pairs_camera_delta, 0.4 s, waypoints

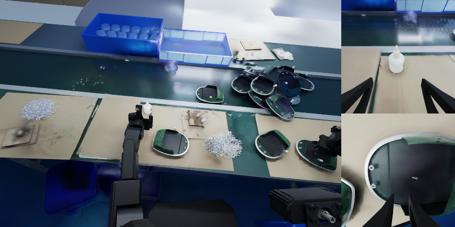R 734 185 760, 5 47 88, 84 47 -29, 21. L -144 5 815, 10 -51 86, 99 12 -4, 74. Camera 775, 5 -57 -82

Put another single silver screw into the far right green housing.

R: position x=-115 y=-49 z=-15 rotation rx=+1.0 ry=-4.8 rz=-6.5 grip=+1 | L: position x=+0 y=+0 z=+0 grip=+1
